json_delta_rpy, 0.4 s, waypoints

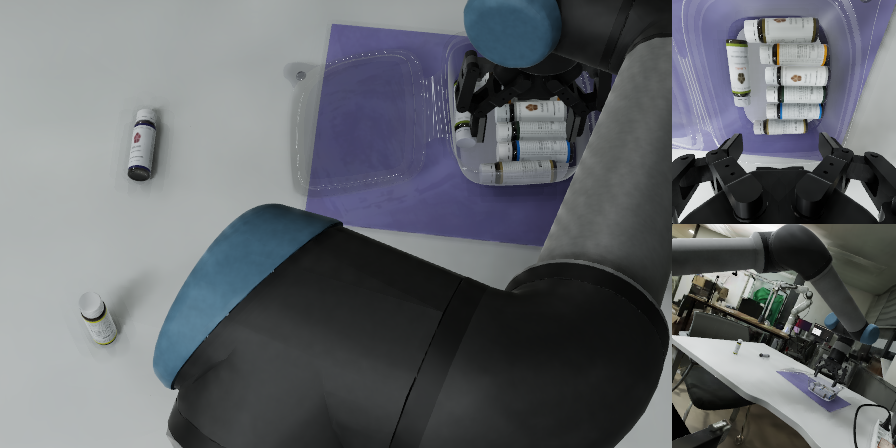R 761 -218 74, -20 0 -98, 2 -100 0, 84. Camera 150 -34 1007, 48 0 -88, 1 -100 0

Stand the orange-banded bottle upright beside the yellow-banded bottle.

{"arm": {"position": {"x": -11.2, "y": 1.1, "z": -44.5}, "rotation": {"roll": 0.2, "pitch": 1.3, "yaw": 0.0}, "grip": 1.00}}
